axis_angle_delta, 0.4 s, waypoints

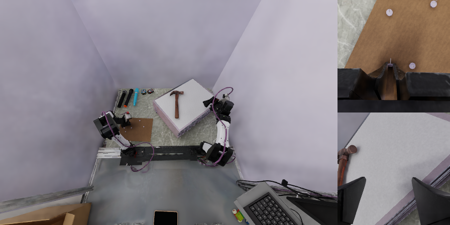R 341 -351 252, 93 15 -33, -4 -85 -52, 87. L 265 368 23, 27 -67 -69, -93 -38 1, 10. Camera -170 18 977, 51 -3 -86, -2 -100 3

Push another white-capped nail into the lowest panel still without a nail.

right position: 0.0 0.0 0.0; rotation: -0.44 -0.75 0.50 0.1
left position: 0.6 -0.4 3.1; rotation: -0.51 -0.33 0.80 1.9; gripper: 0.3
